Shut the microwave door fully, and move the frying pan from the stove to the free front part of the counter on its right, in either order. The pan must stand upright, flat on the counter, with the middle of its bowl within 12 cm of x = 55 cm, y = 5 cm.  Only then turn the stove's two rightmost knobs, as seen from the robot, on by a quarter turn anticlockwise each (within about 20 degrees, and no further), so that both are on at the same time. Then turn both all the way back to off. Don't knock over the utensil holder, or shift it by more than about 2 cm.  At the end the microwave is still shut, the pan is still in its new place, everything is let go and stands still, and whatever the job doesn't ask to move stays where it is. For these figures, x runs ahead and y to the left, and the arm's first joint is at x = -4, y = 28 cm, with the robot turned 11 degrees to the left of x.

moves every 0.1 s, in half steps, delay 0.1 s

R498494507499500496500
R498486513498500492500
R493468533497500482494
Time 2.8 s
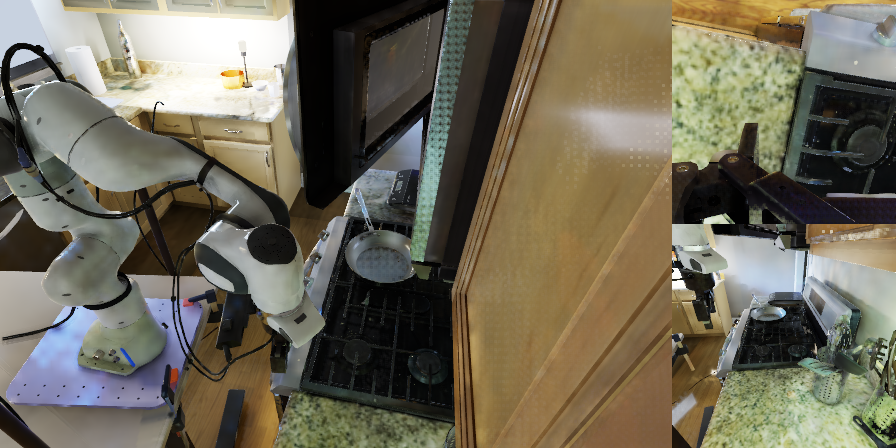C539 R474680367495598517502483599088e373571400

R488450551496500472494
R479430577495502460489
R469414594494502450494
R462404607493504446489
R455402611491504442494
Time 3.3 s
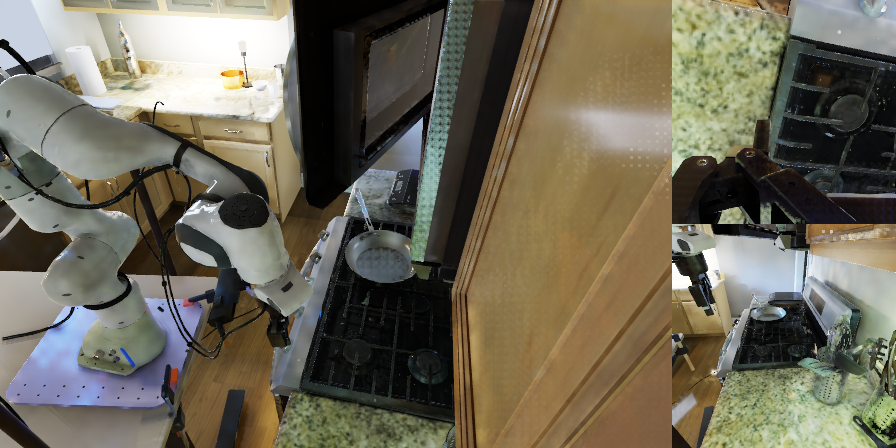C539 R475671376512598514498486599075e358571403

R453406610491504442489
R454410605492502444494
R455412603494502443489
R458412600494502443494
R467412601495504447490
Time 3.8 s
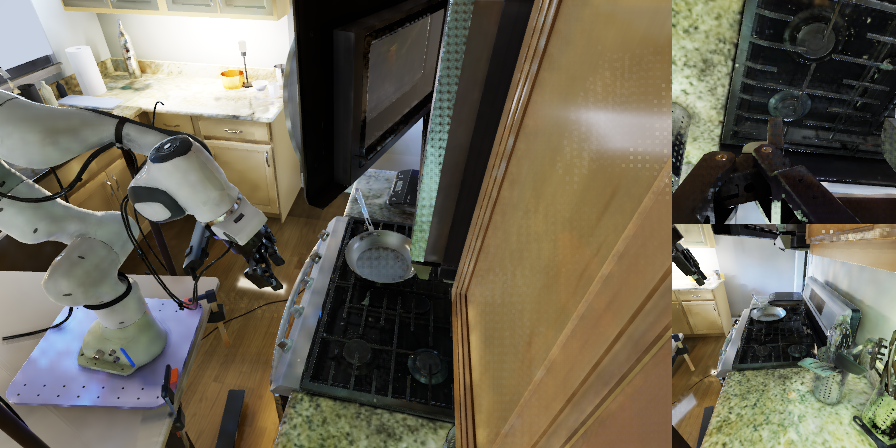C539 R470652394543590509495493600060e326580407

R476410603497504453495
R492406602499502461492
R508402600499502469500
R522402598501502475493
R532400597503502480500
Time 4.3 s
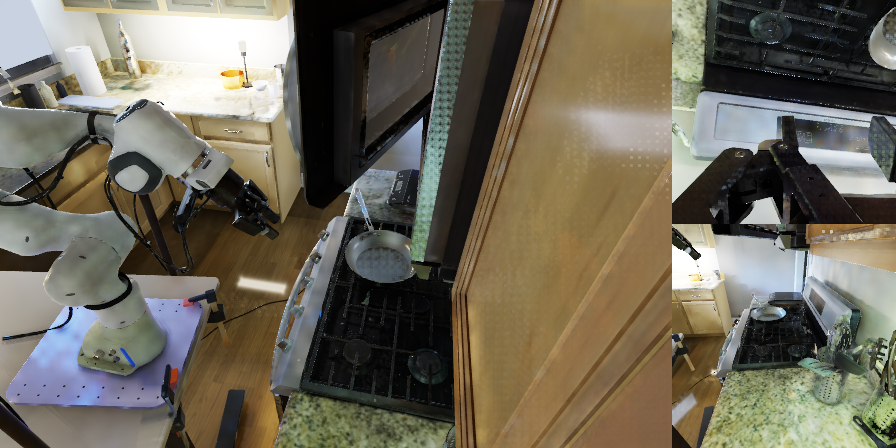C539 R468634413564577505494499600048e309593410

R539394599501500483494
R546390601502500485500
R551390604502500487495
R553392603503500489500
R552402591503500489495
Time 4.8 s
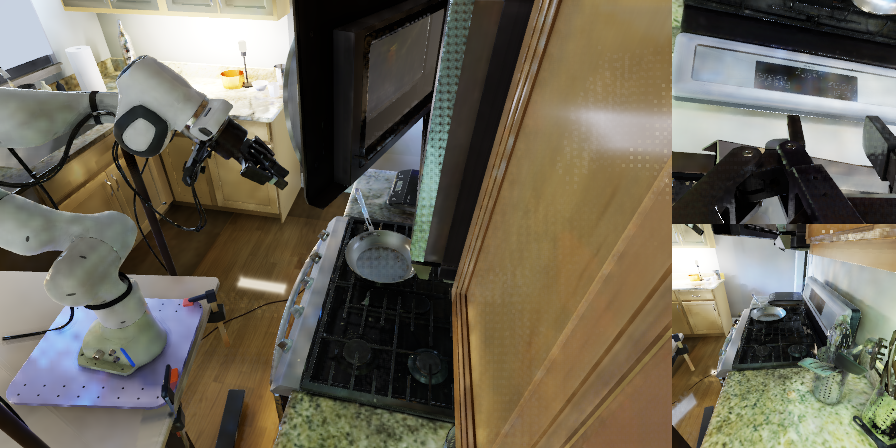C539 R473614430573569504494500600040e311591413

R548412578502502491500
R541434555500504494500
R532452539
R523474521
R515486508
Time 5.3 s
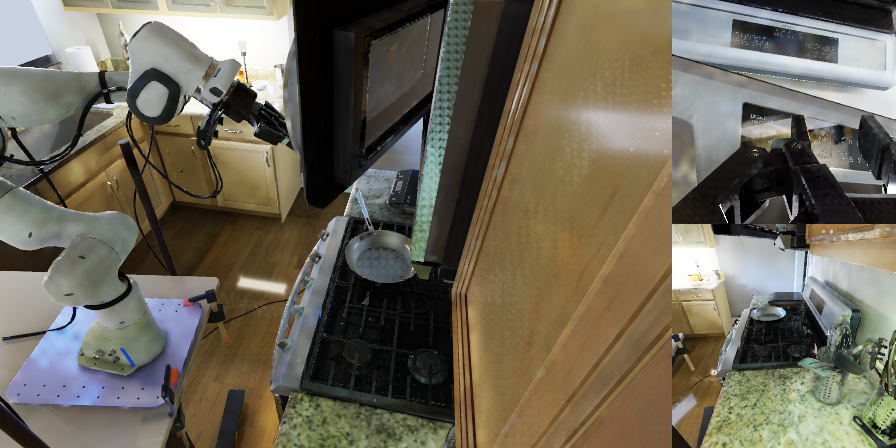C539 R480600444577564505494500600036e317587417

R508494500
R506496498
R503498497
R503498497
R504498499
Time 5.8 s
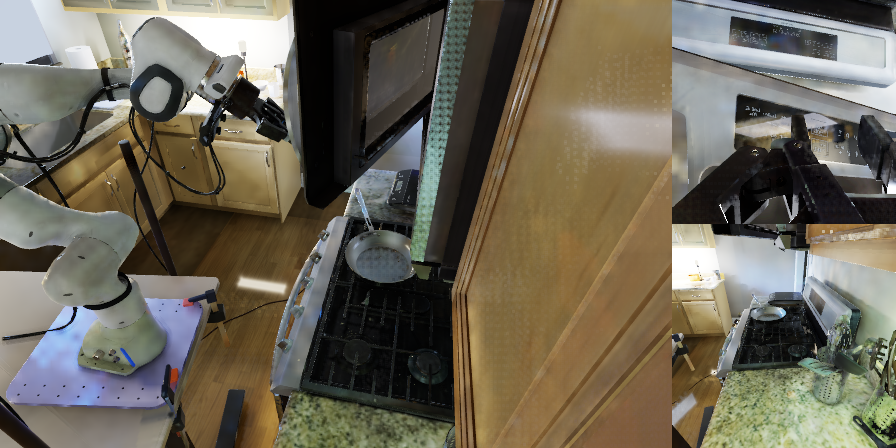C539 R480599444576564505494500600036e318586417

R504498499
hold
hold
hold
hold
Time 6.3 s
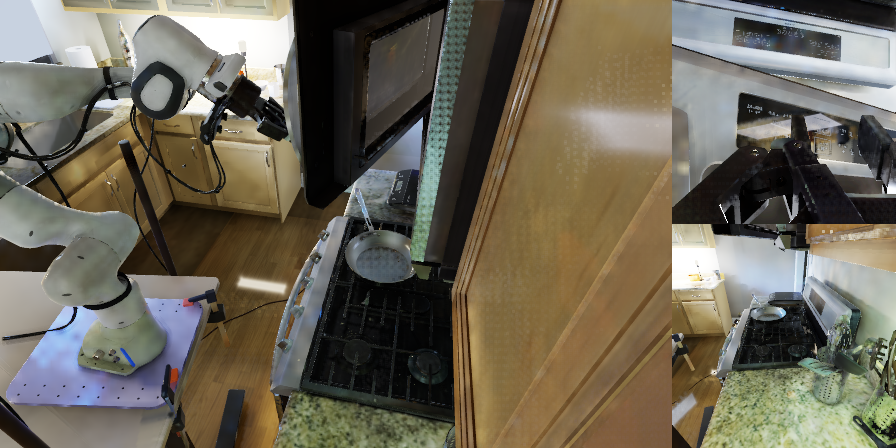C539 R481599444576565503495500600036e320585418

hold
R514492498
R528484496
R554472491
R573462487
R582458487
R594462487
R600466486
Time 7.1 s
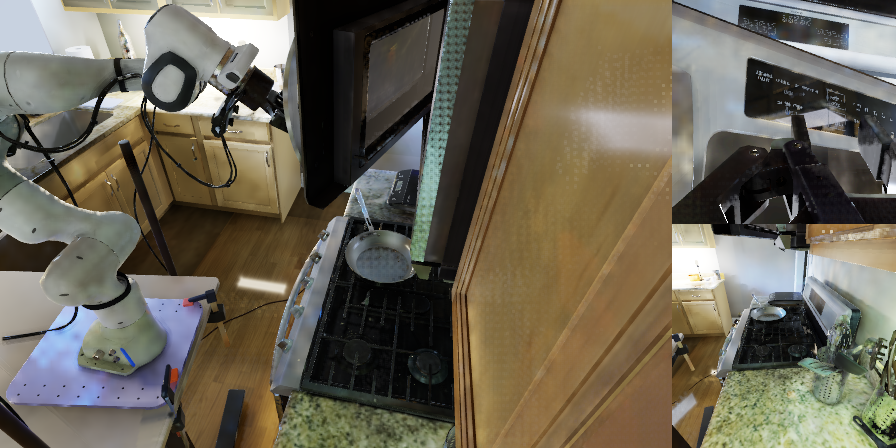C539 R489594442576565502497500600036e327581419

R604468486
R581476491499494498500
R584482488499494498500
R588486487499494496500
R598488486497494497500
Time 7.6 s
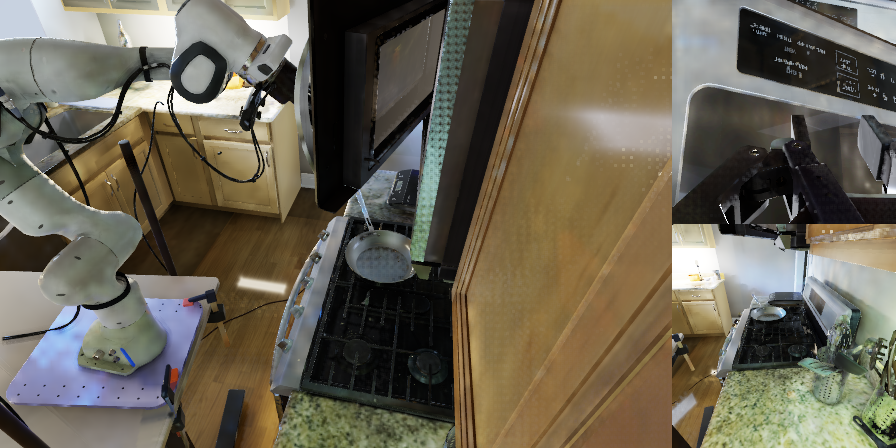C539 R504590439575566503498499600036e342575419

R608490483497494497500
R614492484497494497500
R617494487499494496500
R594494494498492494500
R592492494498492494500
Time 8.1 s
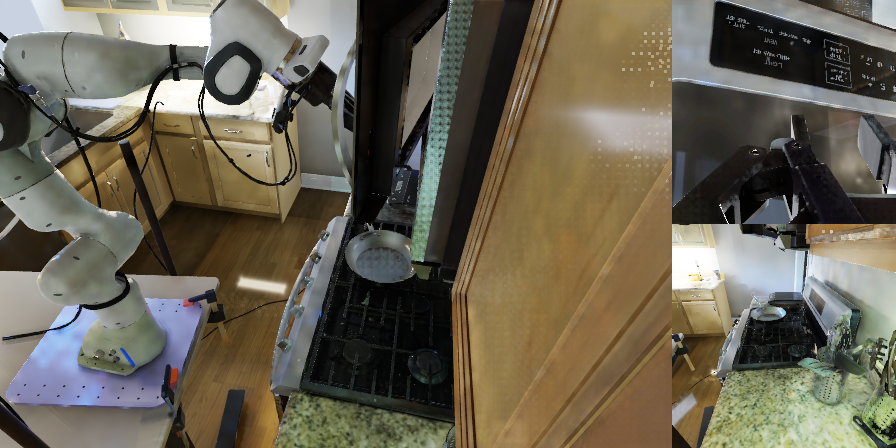C539 R521590435575566502498499600036e357571417

R594490494498494494500
R584490494496494495500
R576490497499494496500
R568492499499494496500
R555492503499496496500
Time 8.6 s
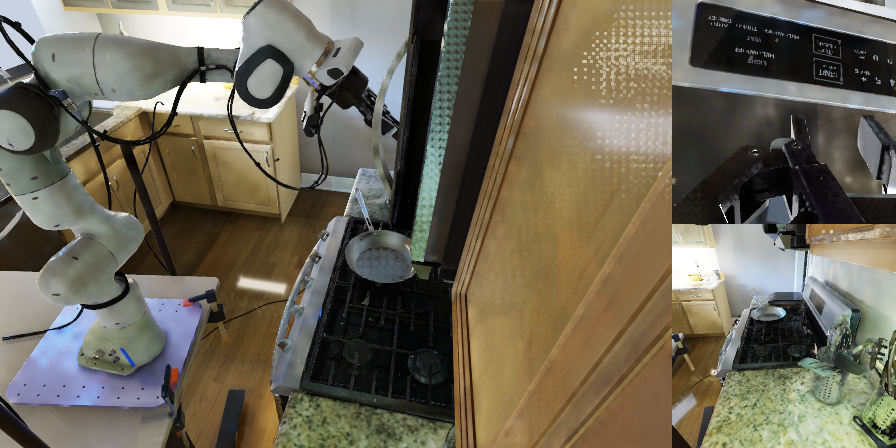C539 R534590432575566503497500600036e370571414

R545492506499496496500
R534492509
R523494508
R512496507
R504496507
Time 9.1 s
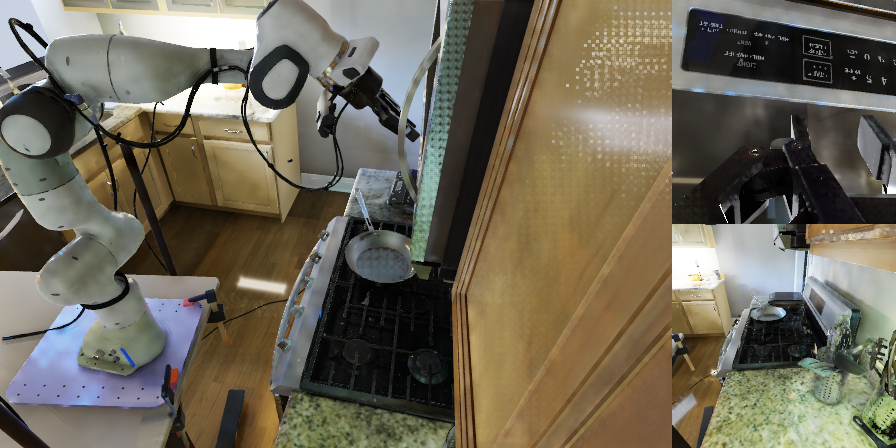C539 R540590432575566503496500600036e376571413

R491498511
R477498515
R456506521
R437512527
R422524533
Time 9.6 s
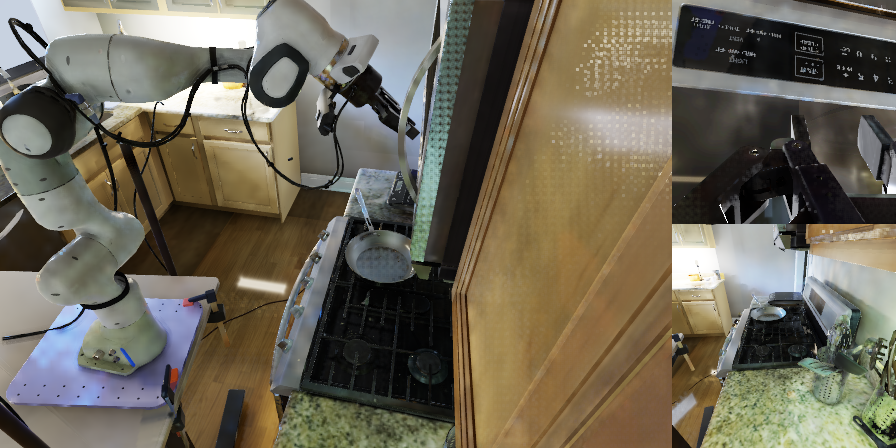C539 R539589434576565503495500600036e375571413

R417532539
R432530530
R439532528
R448532523
R455532524
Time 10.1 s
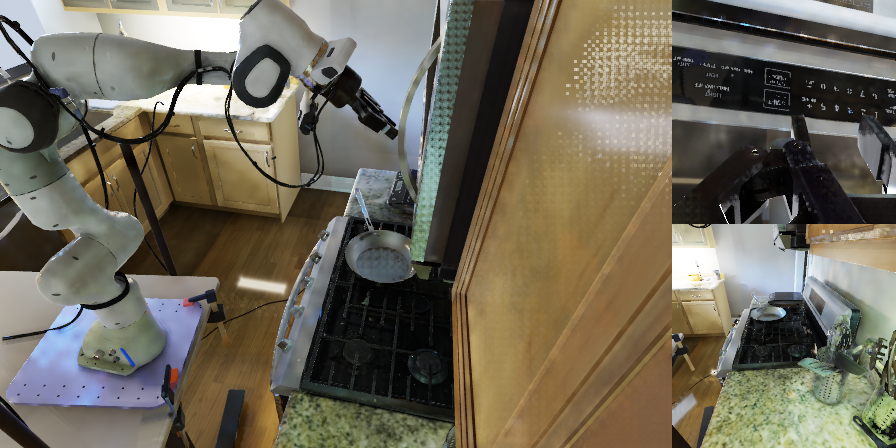C539 R530593440575566502495502600036e367571416

R462528521
R466524518
R470520517
R472518517
R472518517
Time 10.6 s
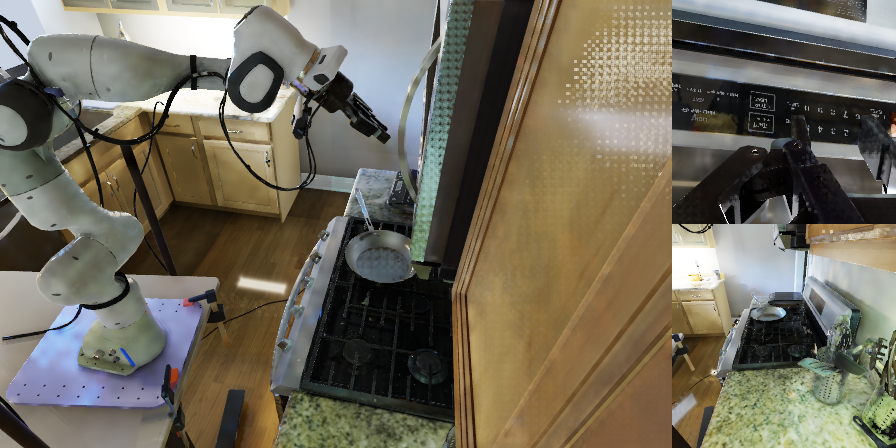C539 R527596442575566502495502600036e363571417

R473516514
R475516514
R477516513
R479512512
R482510509
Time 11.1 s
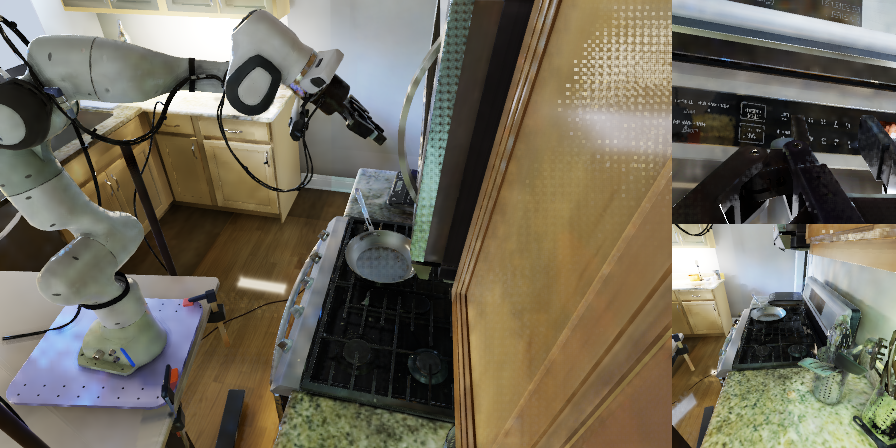C539 R525598444575566503495501600036e362571417

R483506505
R482506503
R482506503
R484506503
R484504503
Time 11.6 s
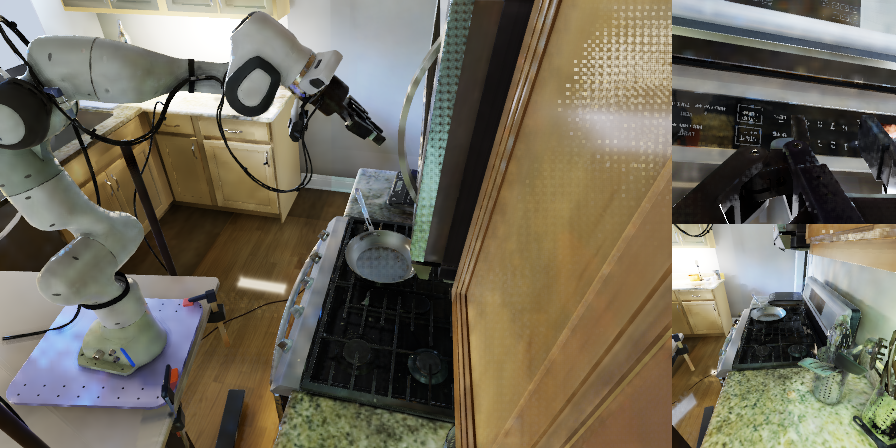C539 R525599445576565503495501600036e361571418

R488502501
R492500500
hold
hold
R504500499
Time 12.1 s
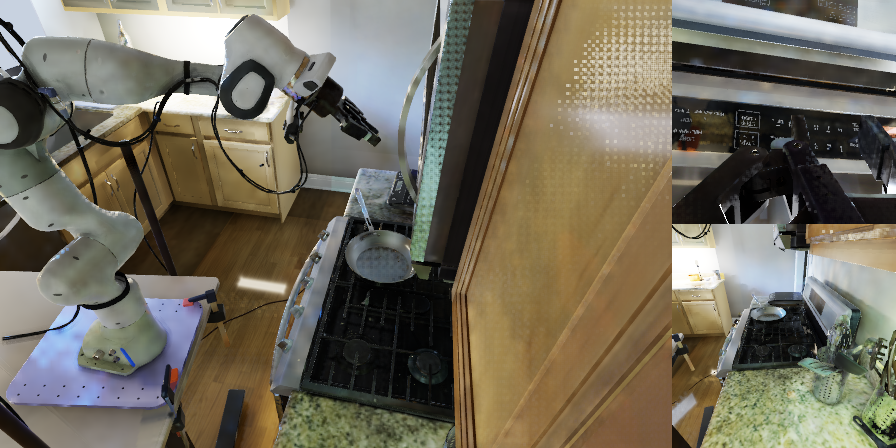C539 R522599445576564503496500600036e359571418

R504500501
R505500503
R505500503
R505500503
R505500503
R504500501
R504500501
R507508508499496502500e512498497
R514528525496492507500e527498492
R523558550492486515500e552496487
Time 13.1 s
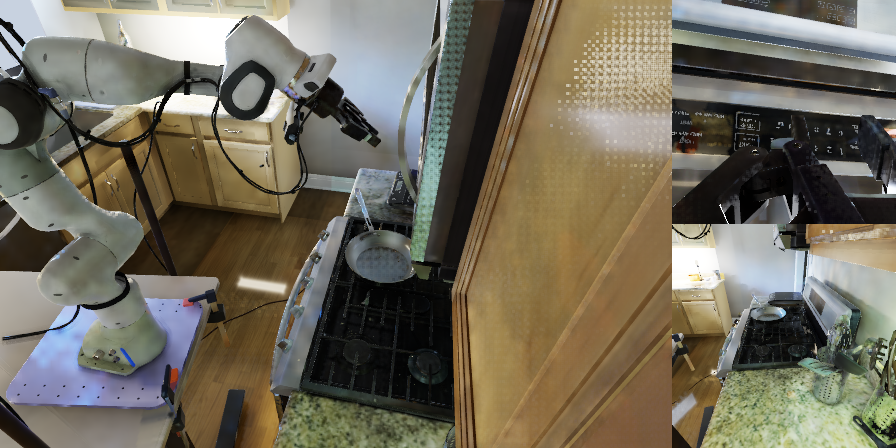C539 R523600446576565504495500600036e360571418

R533594578486480523500e585498484
R542632602480476531500e618502482
R545666625473472537500e649512488
R543696642468468541500e673526500
R536720654464468542500e689546518
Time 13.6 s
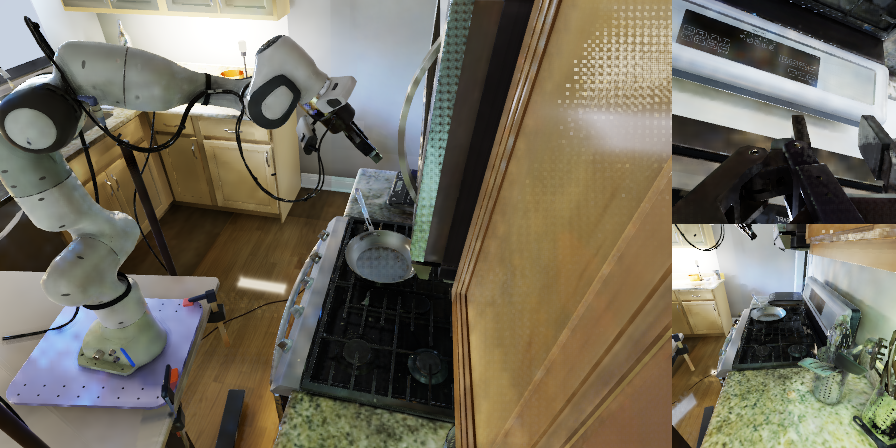C539 R525623463563577507478509597036e374572416

R525740659460466541500e695566539
R525668609470480527500e645556533
R515672608467480524500e637572548
R501684604461478522500e629588563
R481712614454474522500e628606582
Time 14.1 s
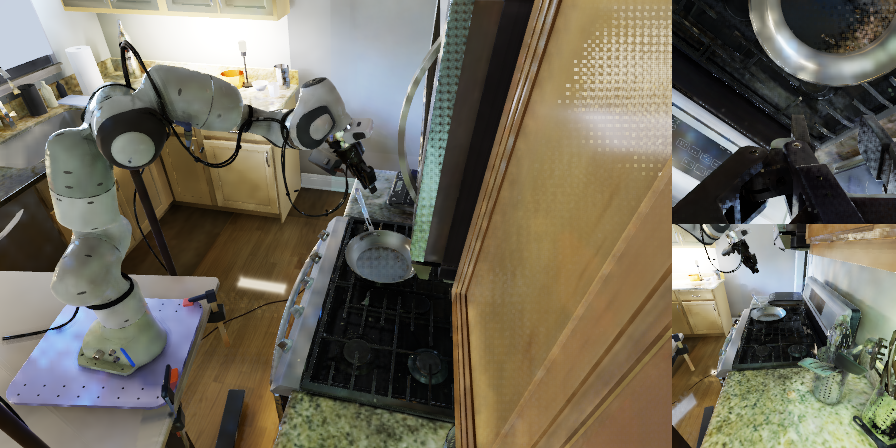C539 R525665490543590500453522585036e402581422

R468732620453472518500e620624596
R465728608454474513500e604634601
R469704586457478508500e582632597
R479664562461484503500e560620585
R491618540470490498500e538596568
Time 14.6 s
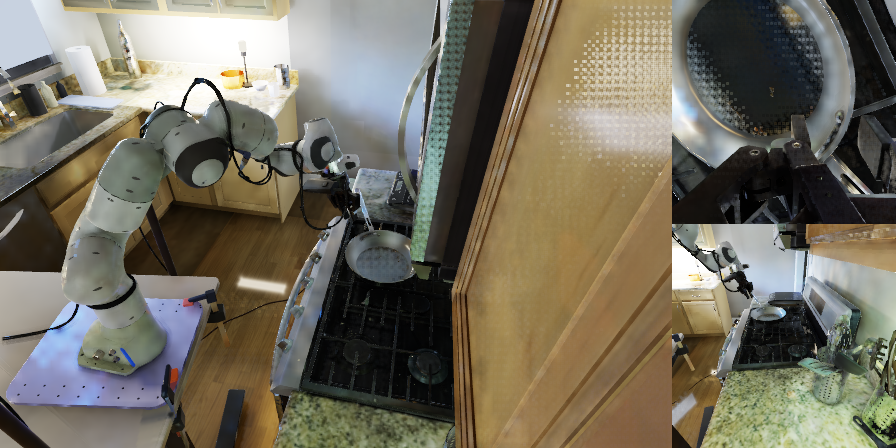C539 R510714513531593481429537561036e421602438

R508566521479496494500e524566545
R525520501487502491500e511536524
R535488490493506490500
R535474484495508491500
R532472482495508491500
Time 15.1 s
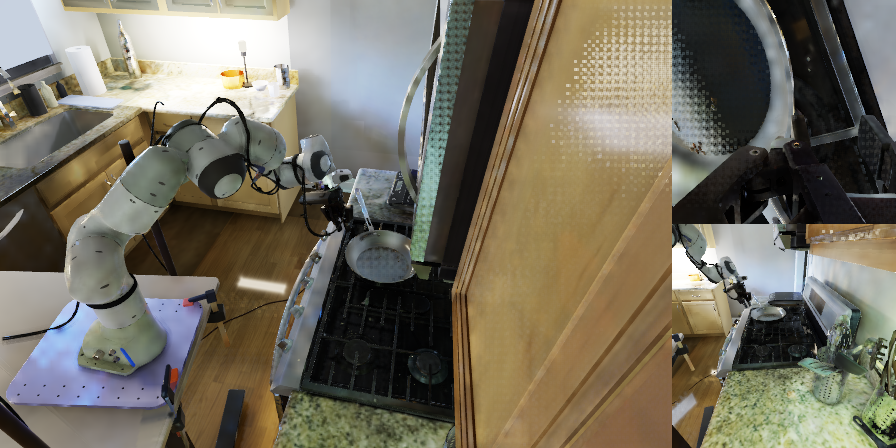C539 R507725518532592476426540554036e425612446

R527476484495508491500
R524478483495508491500
R519482486496506493500
R512488490499504496500
R505494496
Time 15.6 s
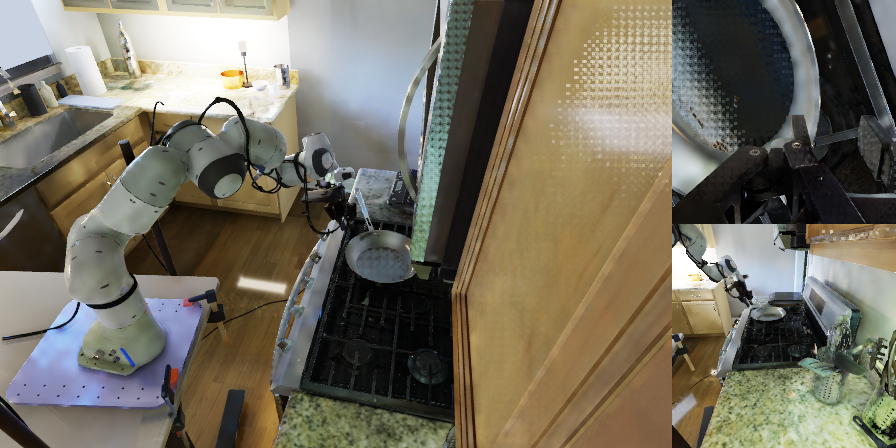C539 R510723516534590473428543555036e425612446

hold
hold
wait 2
R503512495
R508524491
R517544487
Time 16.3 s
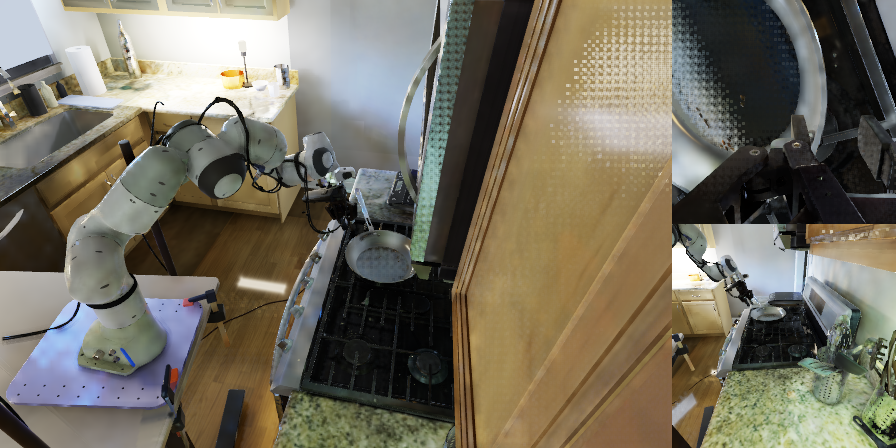C539 R511722516534590473429544556036e425612446

R523564485
R528576488
R533580492
R530572497
R529560500
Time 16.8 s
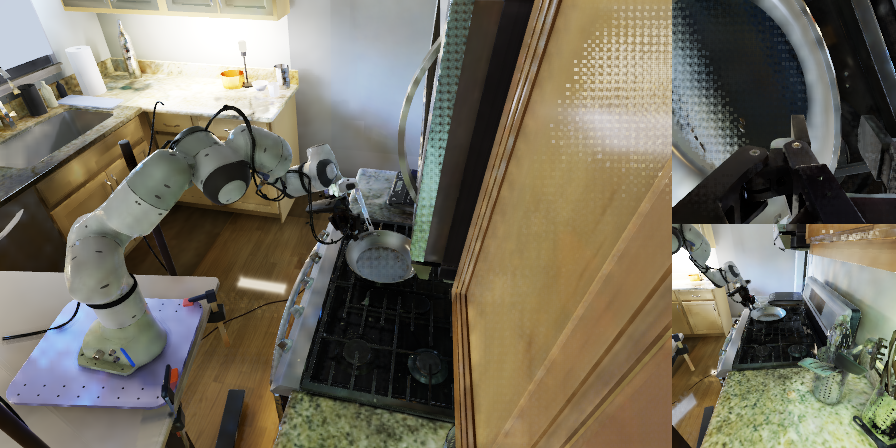C539 R515733510534589470430545555036e427617446

R524546503
R521536506
R515524510
R512516511
R510510512504498499492
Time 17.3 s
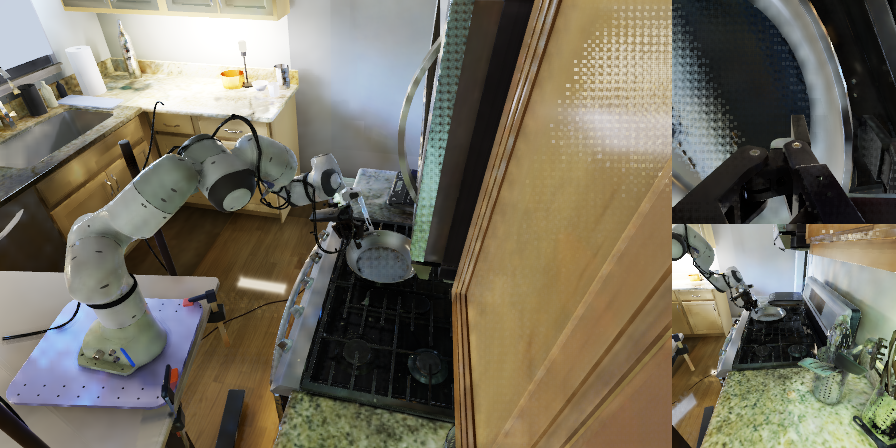C539 R517739509534589471430545555036e429622447

R508508512504498499492
R506508513504498501489
R505510511504500501495
R503508512504500501473
R500506508504500501478
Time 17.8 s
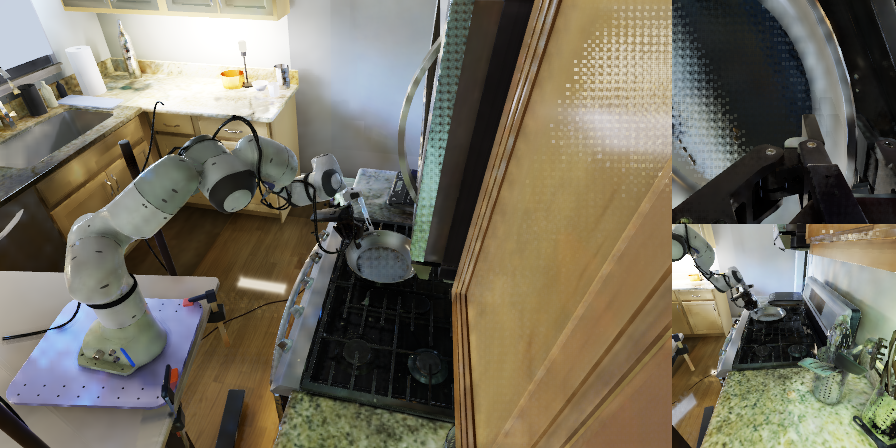C539 R518739510534589472430545555021e430622447

R500504506502500501480
R501500502502500499490
R500492500500500500492
R500488500500500500492
R499470496500500500492
R498452492
R497430484
R495408476
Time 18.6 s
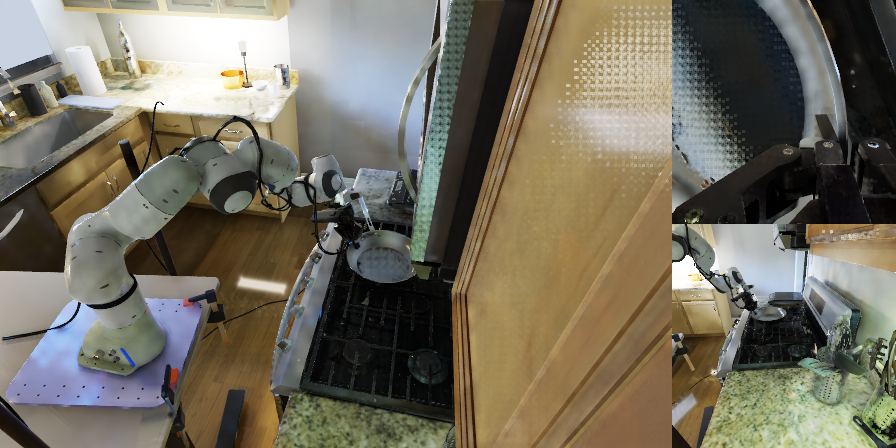C539 R518739511534590472430544556008e430623447

R492406473
R491406469
R490416472
R489428476
R489436478
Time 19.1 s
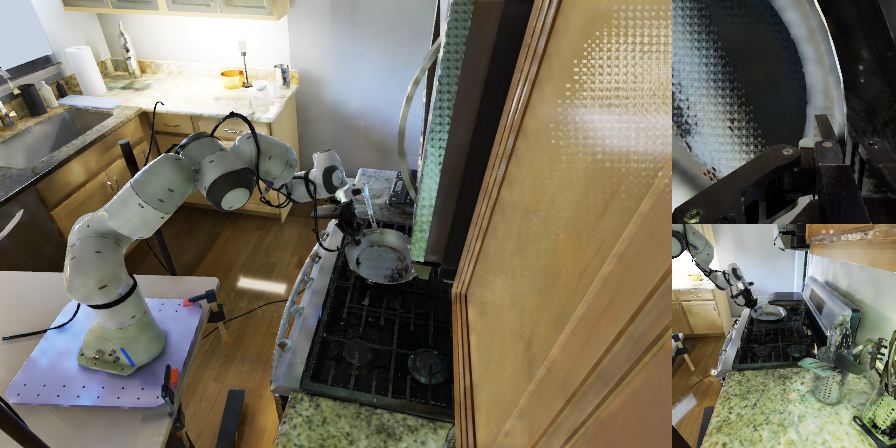C539 R518734509534590474430543557009e429619444

R490440480
R491442482
R492440481
R495440483
R499446488
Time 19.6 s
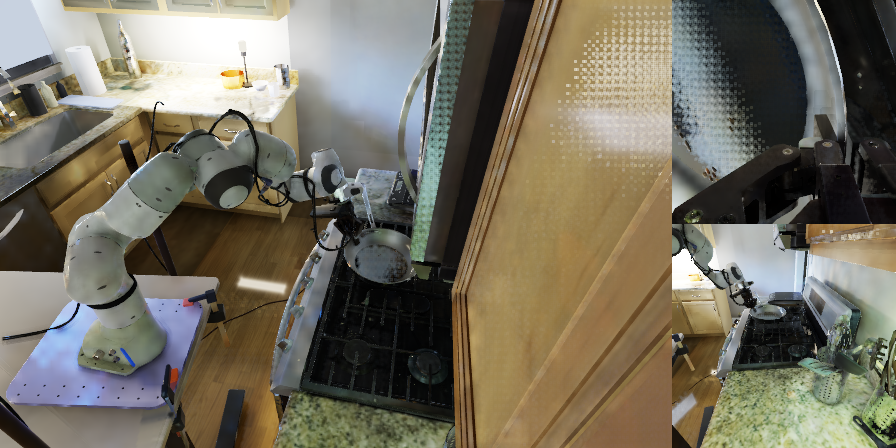C539 R517732508533590473429543556009e429617444

R502456493
R504472499
R503488503
R503502503
R503510503
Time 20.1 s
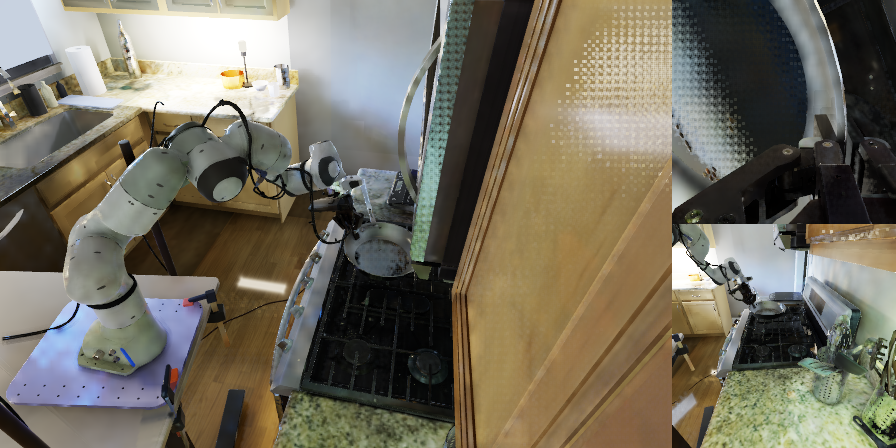C539 R517725507535590472429544555009e427612442

R504510505
R506508505
R508506506
R508506506
R508506506
R509504508
R509502508
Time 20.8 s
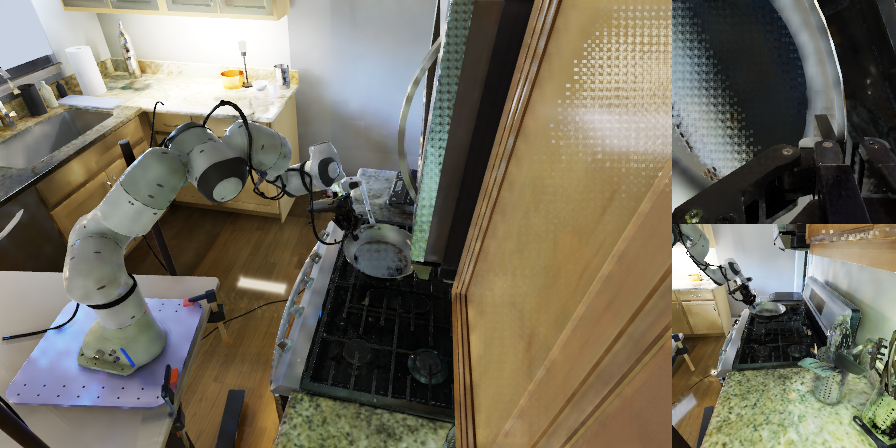C539 R516726506534590472429544555009e427612442

R509500508
R506500507
R502500506
R499500504
hold
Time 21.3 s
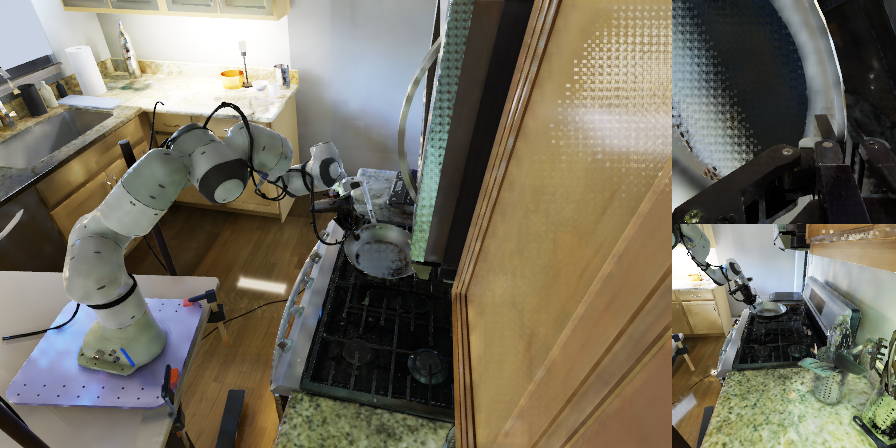C539 R517726507534590472430544556009e427613442

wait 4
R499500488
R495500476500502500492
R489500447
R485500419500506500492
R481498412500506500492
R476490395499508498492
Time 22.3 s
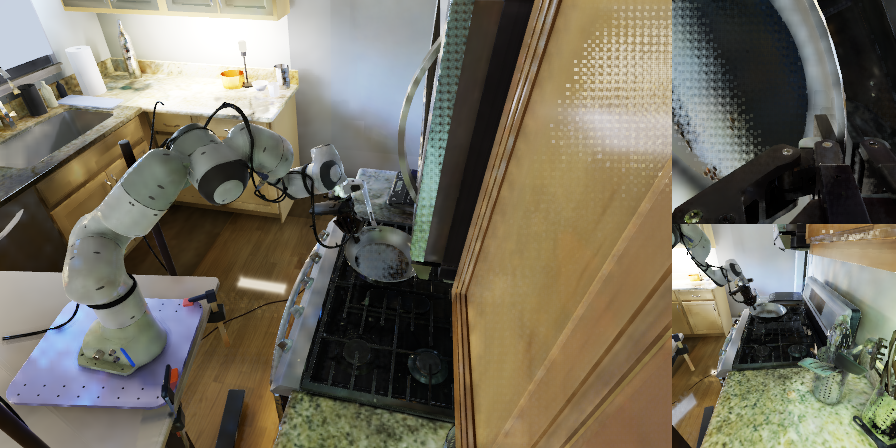C539 R517728504533590473429543556009e427612441

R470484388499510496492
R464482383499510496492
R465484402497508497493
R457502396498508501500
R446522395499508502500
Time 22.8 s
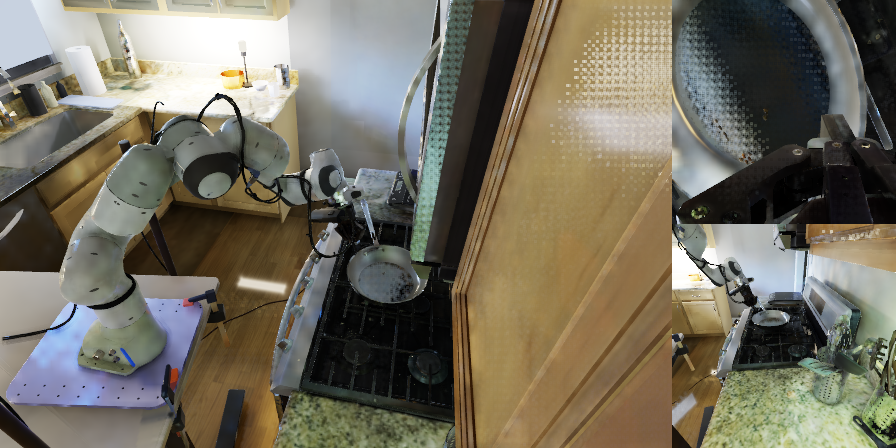C539 R518722487534589471433545559000e425603434

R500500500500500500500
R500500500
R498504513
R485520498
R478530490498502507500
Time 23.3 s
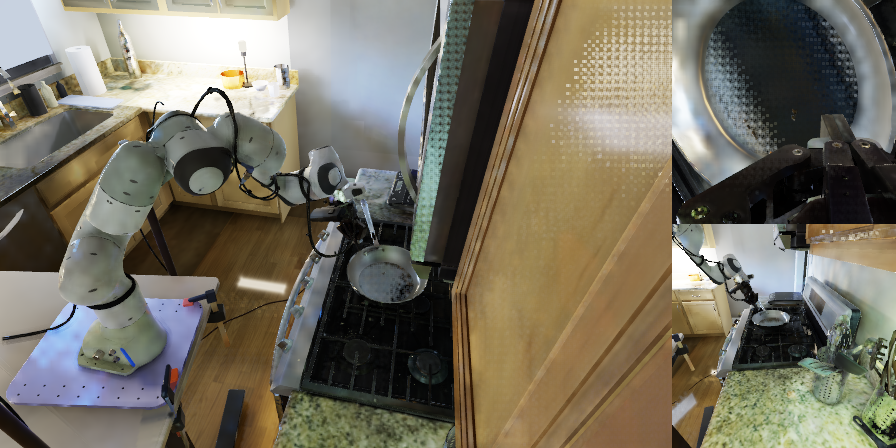C539 R520718486537588472435547560000e423600432

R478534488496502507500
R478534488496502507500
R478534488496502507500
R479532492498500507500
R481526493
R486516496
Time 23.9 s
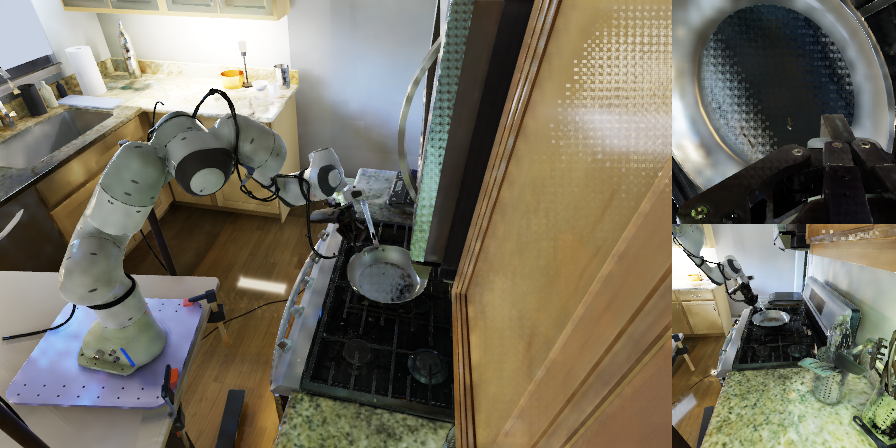C539 R519721485535589470434546559000e424601432

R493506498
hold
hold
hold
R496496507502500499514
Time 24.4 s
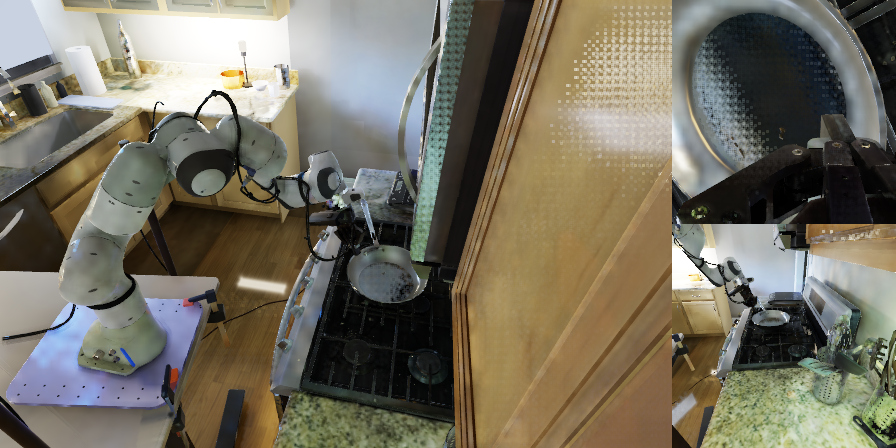C539 R517723484534589470434546559000e424601432

R494496514502500501505
R490494530502500501515
R487494541502500501506
R490494536501502502510
R494494535500502500513
